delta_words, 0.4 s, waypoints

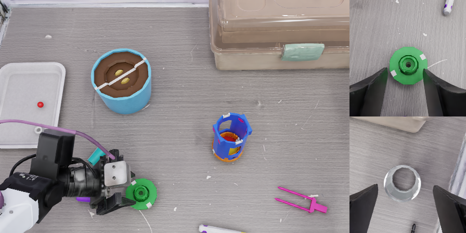R 471 766 422, -16 69 70, 97 -1 23, 87. L -126 788 200, 86 50 10, 11 1 -99, 56. Camera 856, -3 90 42, 100 4 0

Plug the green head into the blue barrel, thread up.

R left 7 down 25 away 8 tipnear 1 tipright 1 open 1 L right 13 down 22 near 1 tipaway 0 close 1
